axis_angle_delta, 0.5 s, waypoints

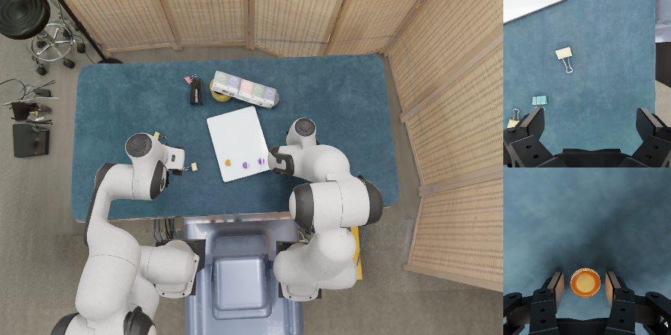R 454 -217 19, 0 1 -100, -81 58 0, 40. L 322 249 239, 0 0 -100, -100 3 0, 85. Camera 101 -50 1427, 19 0 -98, 3 -100 0

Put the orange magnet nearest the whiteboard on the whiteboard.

right position: 0.0 0.1 0.4; rotation: -0.94 0.31 -0.14 0.6; gripper: 0.0
left position: 0.0 0.0 0.0; rotation: 0.84 0.52 0.15 0.9; gripper: 8.5
